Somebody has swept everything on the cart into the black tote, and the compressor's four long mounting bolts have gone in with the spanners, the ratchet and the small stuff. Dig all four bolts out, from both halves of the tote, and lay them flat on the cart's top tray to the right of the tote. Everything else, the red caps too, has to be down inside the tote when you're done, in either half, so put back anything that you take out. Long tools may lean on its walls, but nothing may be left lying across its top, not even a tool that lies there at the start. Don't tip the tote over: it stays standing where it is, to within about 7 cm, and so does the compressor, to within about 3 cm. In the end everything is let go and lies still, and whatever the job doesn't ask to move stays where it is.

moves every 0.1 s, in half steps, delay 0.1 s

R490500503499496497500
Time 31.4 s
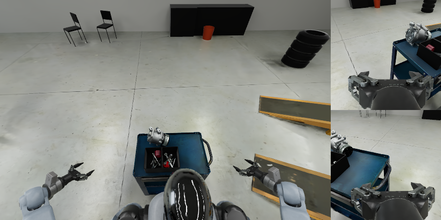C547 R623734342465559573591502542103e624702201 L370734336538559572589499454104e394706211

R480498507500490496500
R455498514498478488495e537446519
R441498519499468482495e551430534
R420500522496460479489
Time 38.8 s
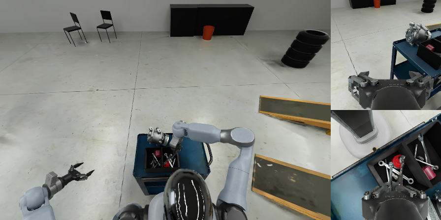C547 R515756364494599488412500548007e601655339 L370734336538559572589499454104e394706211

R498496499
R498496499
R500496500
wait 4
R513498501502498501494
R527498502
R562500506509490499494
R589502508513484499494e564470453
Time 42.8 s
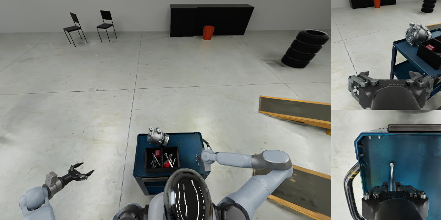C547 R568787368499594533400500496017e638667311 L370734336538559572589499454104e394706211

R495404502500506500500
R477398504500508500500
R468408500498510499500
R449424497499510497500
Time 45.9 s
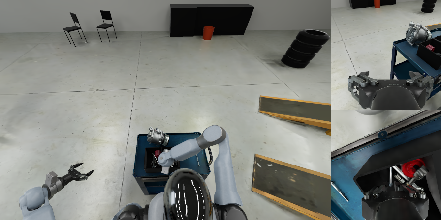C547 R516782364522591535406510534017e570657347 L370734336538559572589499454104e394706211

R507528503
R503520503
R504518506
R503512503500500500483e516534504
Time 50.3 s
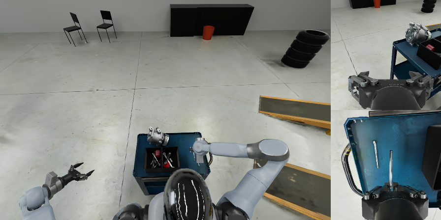C547 R556764376503592539400502501007e627651318 L370734336538559572589499454104e394706211

R526582495497494503494
R519590497497496503494
R509576499
R507558499
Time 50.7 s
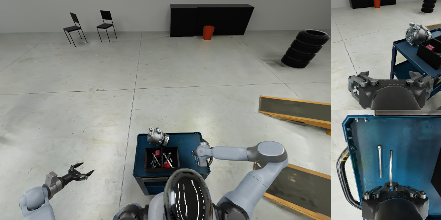C547 R560780376498593538400500496007e630658319 L370734336538559572589499454104e394706211

R501538503
R504528501
R501514503501500498514
R501504503501500498512
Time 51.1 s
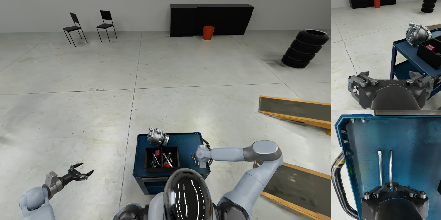C547 R560787375499593537400500496007e628661321 L370734336538559572589499454104e394706211

R501500503502500501509
hold
hold
hold
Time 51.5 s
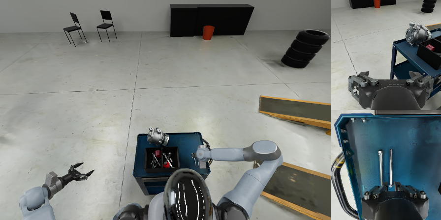C547 R560788376499592538400500496017e628661322 L370734336538559572589499454104e394706211

hold
R500486500 L514502503500502504500
R500472500 L526504506500504506500
R499440502499504504500 L559506515500512515500e502472486
R499416502496508505500 L580510521498518525500e500464485
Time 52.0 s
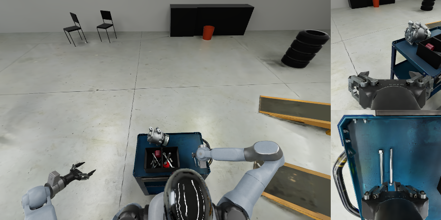C547 R561784375499593537400500497017e630660319 L373734338537560571588503453104e395706210

R508406507496514511500 L603512522498530536490
R515410506491518516500 L612510528499536540490
R532422506489522517500 L614510529499540540483
R540428514491522518500 L610508527498542542489
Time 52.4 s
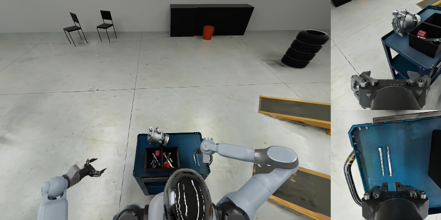C547 R563768374494595531401492508017e636655309 L391737342533570563574523436094e393700210

R553440513488526519500 L604510525498544542483
R559448513486526518500 L602510524498548542488
R574458515487526516500 L599512523495550539482
R583464514485528516500 L599512521493550538487
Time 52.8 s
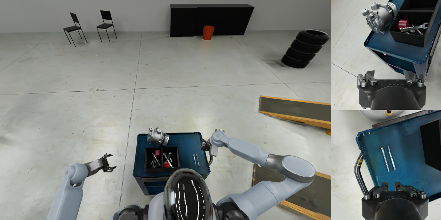C547 R573757375487597522405481526017e643656297 L411740348528581552541539417075e386694220

R584474512486526514500 L595514521494552536482
R583478514489522511500 L596516519493554534487
R561486509493514508500 L593516520491554533482
R541490510496508505500 L593516520492556531487
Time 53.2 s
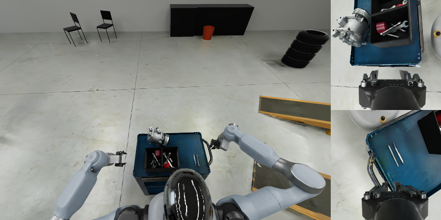C547 R588752376481597515412476542017e647659289 L430743353523590538497540408055e377686242

R517494505 L592520522491556529482
R509496504 L591522521490554526488
L592526524487554523484
L592526524487552521489
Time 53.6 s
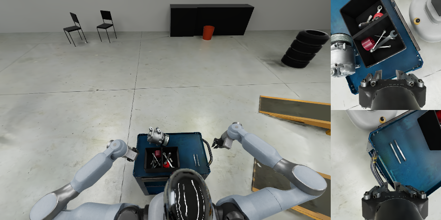C547 R592752377480597514414476544017e648660288 L449746357516596524454529416036e376679273

L591530526489548517486
L593532527488546514491
L581532524489536511493
L569528521491528507500e561464594
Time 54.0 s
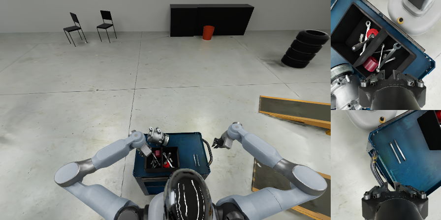C547 R592751377480597514414476544017e648660287 L469752362511599511425516435021e386673302

L544522513493516506500e545460559
L524510514498508506500
L510504508
L503502503
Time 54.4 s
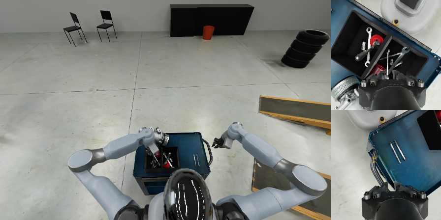C547 R592751377480597514414476544017e648660287 L477756365508599506418510444019e394668314

hold
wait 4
L501516507496500499500
L502530512492500499500
L500558517478500502500
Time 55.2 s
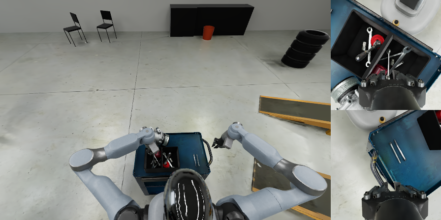C547 R592751377480597514414476544017e648660287 L478758366509600504418510444019e396668316

L501578520469500503500e556500559
L496590516480496503500e546502547
L493588512495496502500
L499566497
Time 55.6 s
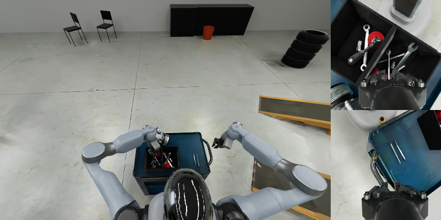C547 R592751377480597514414476544017e648660287 L478773368508599490418501443019e403670324

L503544493
L503518499e509496506
L500508500e507490505
L497500503
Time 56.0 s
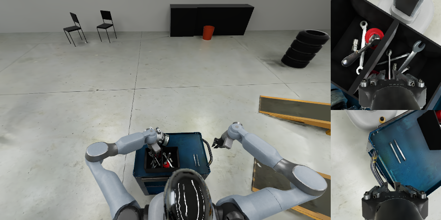C547 R592751377480597514414476544017e648660287 L479781367509599489418501443019e405673326

L497498501
hold
L498502499
L498508499
L498512499
L499512497
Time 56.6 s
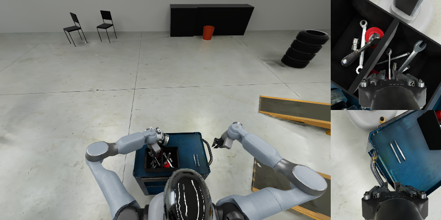C547 R592751377480597514414476544017e648660287 L479782367508599489418501443019e405672326

L499510497
L498508499e507490505
L497506501499500502482e507488505
L497502503501500503482
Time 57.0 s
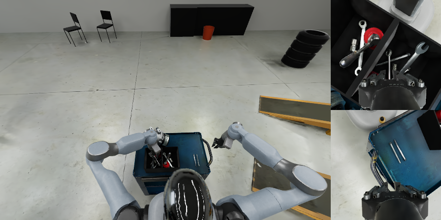C547 R592751377480597514414476544017e648660287 L479783367508599488418500443015e406672327

L499500502502500501490
L500500500500500500495
L500500500500500500495
L499500502500500500495
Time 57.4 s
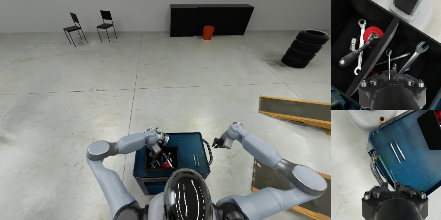C547 R592751377480597514414476544017e648660287 L479784367508599489418500443006e406671327

L499490502
L499482502
L499462504
L499450504
L496424509
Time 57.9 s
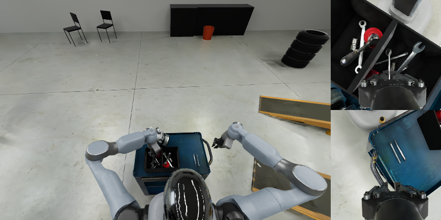C547 R592751377480597514414476544017e648660287 L478779367507599488418499443006e406669326

L494404510
L495406513e497438480
L496418511e503436482
L493446508
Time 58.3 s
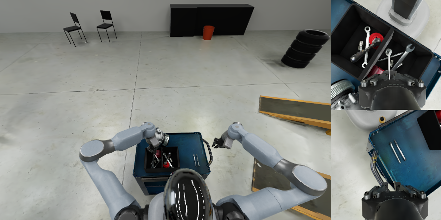C547 R592751377480597514414476544017e648660287 L477762369508599488418500443006e404661323

L496464505
L499486502
L501492503e505484498
Le505484498
